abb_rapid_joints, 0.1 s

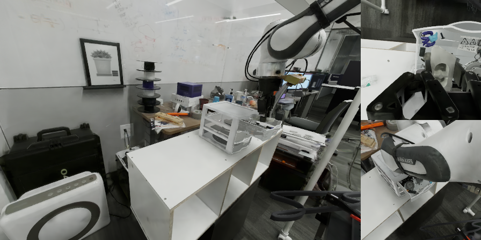R joints 30 5 -39 -126 -2 122 -14, 492 -92 164, -15 -4 -99, -10 99 -3, 35. Camera 274 548 363, 71 -59 -38, -61 -79 8
MoveAbsJ [29.6,5.3,-38.9,-126.0,-2.0,122.2,-14.0], vmax, fine, tool0;
g_MoveTo 34.6;

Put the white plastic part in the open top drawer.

MoveAbsJ [29.0,4.4,-39.0,-128.6,0.7,127.9,-16.3], vmax, fine, tool0;
g_MoveTo 0.6;
